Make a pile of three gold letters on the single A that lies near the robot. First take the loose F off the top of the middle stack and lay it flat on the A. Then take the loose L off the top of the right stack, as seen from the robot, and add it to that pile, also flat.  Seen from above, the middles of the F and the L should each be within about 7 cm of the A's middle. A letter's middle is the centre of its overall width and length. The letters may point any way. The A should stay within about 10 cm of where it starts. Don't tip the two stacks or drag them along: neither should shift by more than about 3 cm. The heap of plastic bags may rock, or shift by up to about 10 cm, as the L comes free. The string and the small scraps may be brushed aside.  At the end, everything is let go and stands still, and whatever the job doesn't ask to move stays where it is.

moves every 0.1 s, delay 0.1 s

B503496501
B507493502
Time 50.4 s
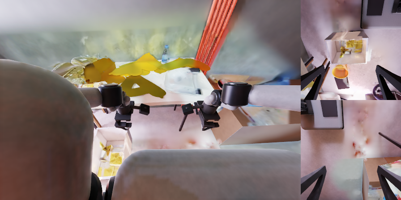C546 R560614323500600499501501600089e616527271 L470613324500600502499502400089e415526271

B510489503
B512486503
B513485503
B513484503
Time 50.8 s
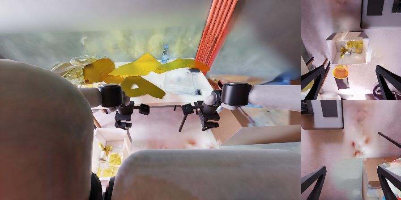C547 R562616321500600499500501600089e618529269 L472616322500600502500502400089e417529268

B513485503
B513485503
B513485504
B513485504
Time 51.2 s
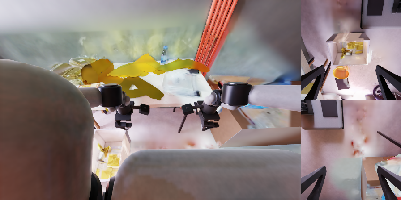C547 R556620320500600499500501600089e612533269 L466620321500600502500502400089e412533267

B514484504
B514484504
B514484503
B514484503
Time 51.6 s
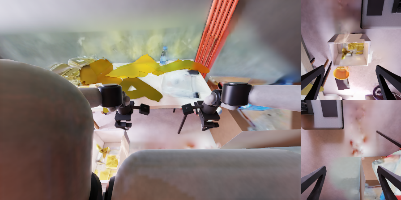C547 R561616320500600499500501600089e616529269 L471616321500600502500502400089e416528267

B513485503
B513485503
B513485503
B513485503
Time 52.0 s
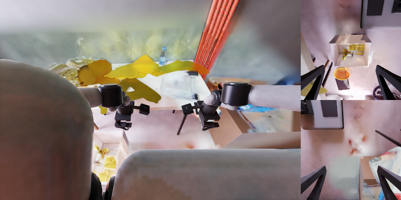C547 R557615320500600499501501600089e613528269 L467614321500600502500502400089e412527268

B513485504
B513485504
B513485504
B513484503
